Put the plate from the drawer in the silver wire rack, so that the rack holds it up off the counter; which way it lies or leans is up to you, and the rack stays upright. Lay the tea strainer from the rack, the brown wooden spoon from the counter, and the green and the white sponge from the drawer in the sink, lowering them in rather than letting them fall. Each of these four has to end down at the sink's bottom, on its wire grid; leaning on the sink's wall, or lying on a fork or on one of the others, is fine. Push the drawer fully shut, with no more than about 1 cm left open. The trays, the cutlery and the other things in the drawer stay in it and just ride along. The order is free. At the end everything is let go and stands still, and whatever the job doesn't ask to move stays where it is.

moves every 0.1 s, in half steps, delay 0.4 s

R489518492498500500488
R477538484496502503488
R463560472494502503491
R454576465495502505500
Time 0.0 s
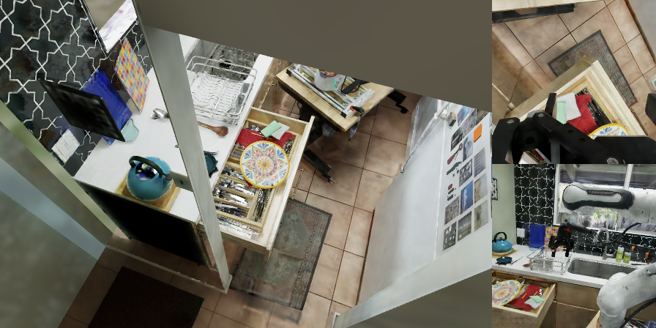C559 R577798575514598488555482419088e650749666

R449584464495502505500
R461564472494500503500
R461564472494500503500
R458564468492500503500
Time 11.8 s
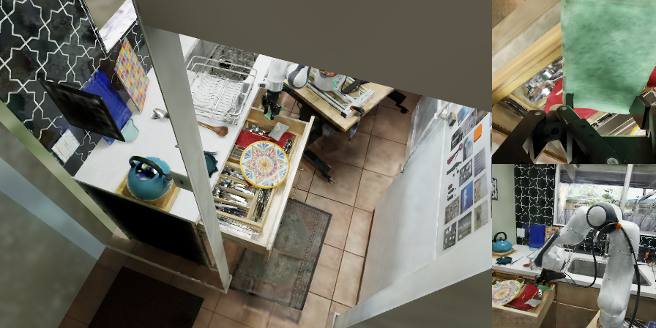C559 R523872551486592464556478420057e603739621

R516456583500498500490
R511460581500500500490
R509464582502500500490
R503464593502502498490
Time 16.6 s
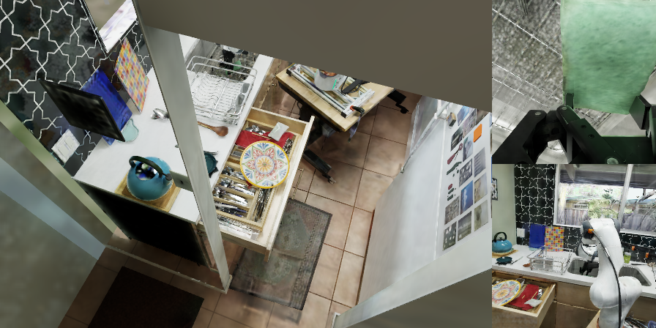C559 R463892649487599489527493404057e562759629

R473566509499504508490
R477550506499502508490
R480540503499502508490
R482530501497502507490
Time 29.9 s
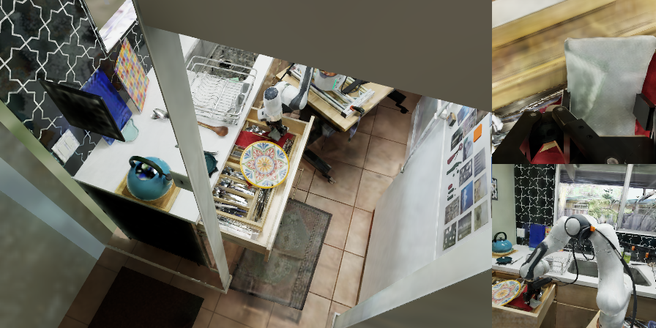C559 R538899536516599503574490434063e583753600

R507480503
R505458503
R519426503
R535398504
R548386506
R556384509
R546414511
R535444513
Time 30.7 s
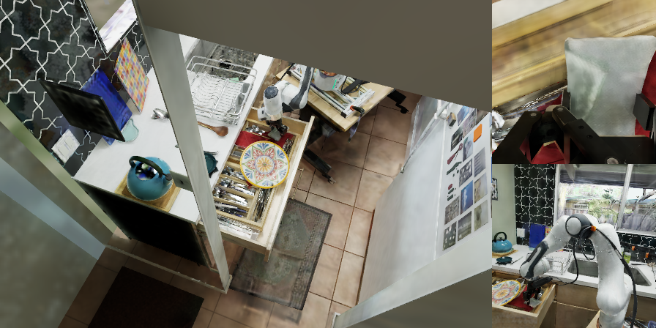C559 R538895536515599502574490434063e586751602

R520468513
R514482510
R509486507
R509484505
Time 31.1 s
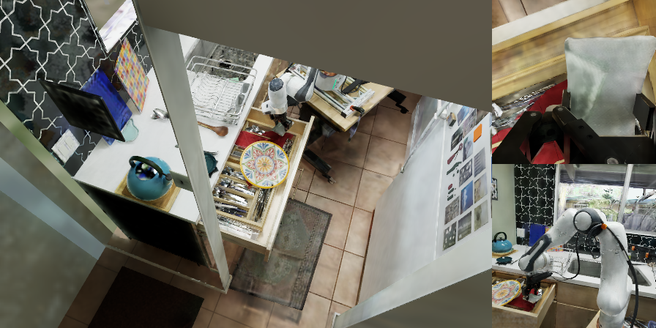C559 R544883536515599502575490434063e592746607

R506484501
R504484499
R500488498
R498494498
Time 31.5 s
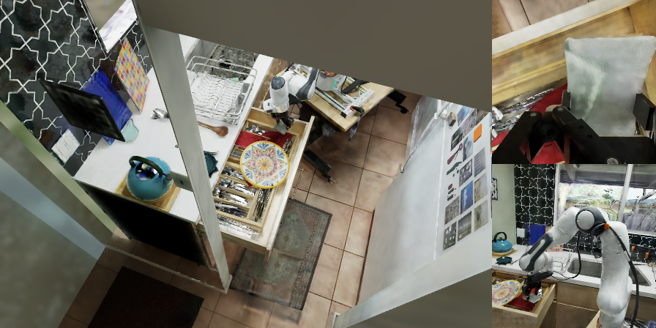C559 R545883537516599503575490434063e594745608

R496498501
R496502501
R496504499
R498504498
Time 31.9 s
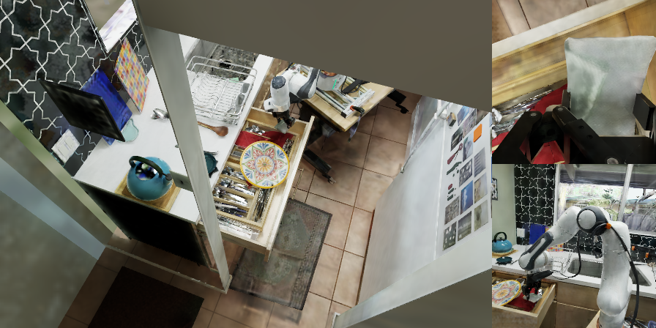C559 R546881537516599503575490434063e595744609

R497504496
R499504496
R497504496
R498504498
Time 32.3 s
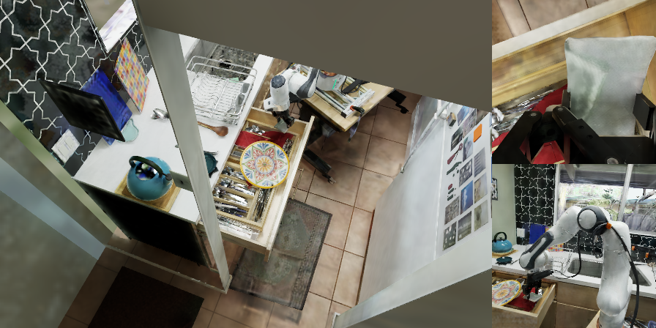C559 R545880537516599503574490434063e595744609

R498504498
R498504498
R498504498
R498504498
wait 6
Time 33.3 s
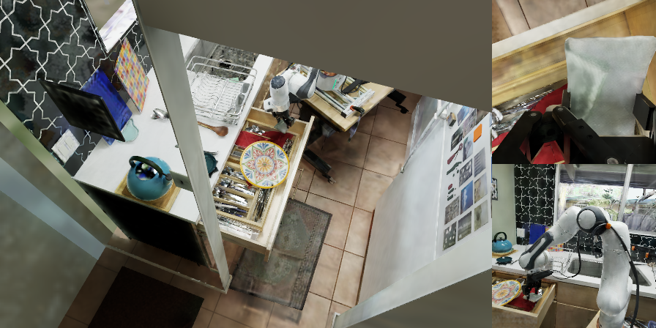C559 R545881537517599503574490434063e594744609

R494482527498502502490
R490464552499506504490
R485440592497510509490
R484418626498514511490
R490416635498514511490
R495420631498512511490
R499430620497510509490
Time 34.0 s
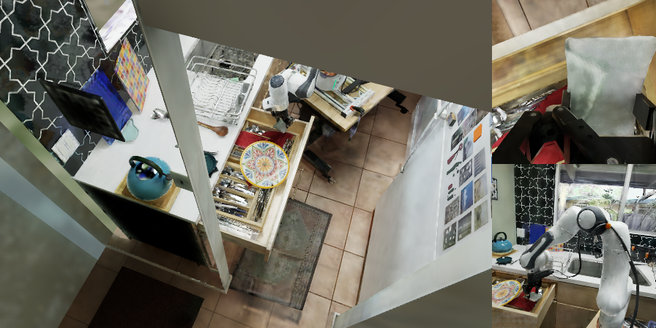C559 R543879540516599502573490432063e596743612

R507450592497506507490
R501458589499506506490
R497462590499508506490
R488460599499510506490
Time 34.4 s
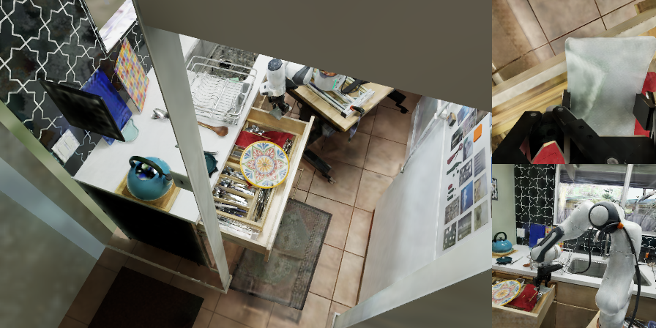C559 R538869556512599500567492427063e604739622

R492466584499506506490
R488466587499506506490
R488466589501508506490
R484466598501510508490
